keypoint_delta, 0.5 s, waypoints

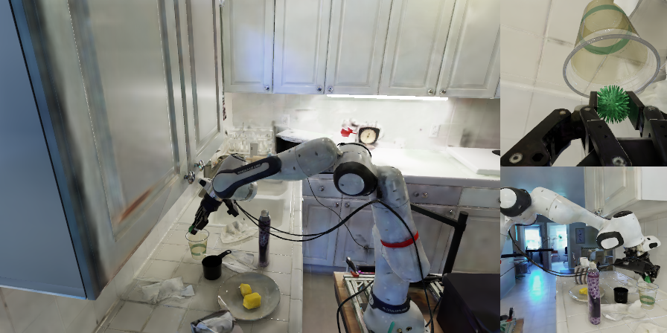R -224 682 1055, -53 84 -9, 17 0 -99, 28. Camera 820, 0 37 93, 100 0 0

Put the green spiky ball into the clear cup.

R510501496504500475494501531
